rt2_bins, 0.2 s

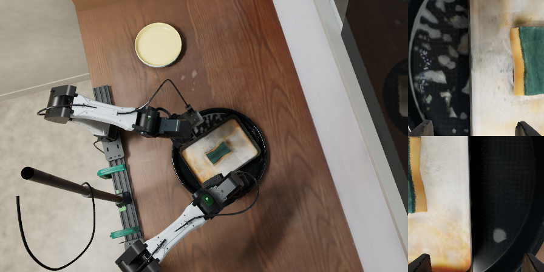R 357 -53 133, 30 26 -92, 29 -94 -17, 50. L 292 155 137, 52 -2 -85, 29 -94 20, 49. Camera 266 -142 1458, 5 20 -98, 97 -26 0

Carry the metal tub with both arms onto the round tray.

0 128 128 128 128 128 128 115 128 128 128 128 128 128 116
